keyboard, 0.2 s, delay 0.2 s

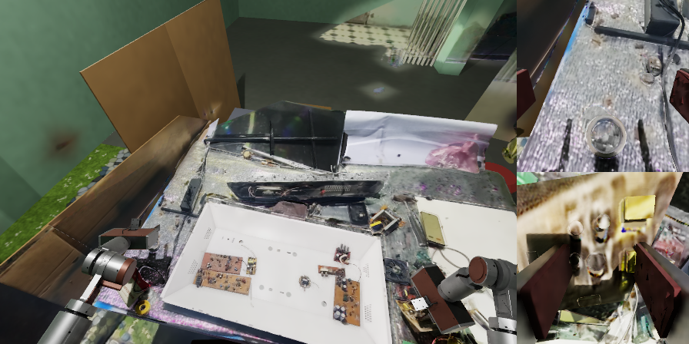R 498 842 221, 0 100 0, -14 0 99, 38. L -420 808 489, -1 68 74, 100 1 1, 84. Base. Camera 922, 0 72 70, 100 0 0

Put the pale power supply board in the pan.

R> r12 w1 x38
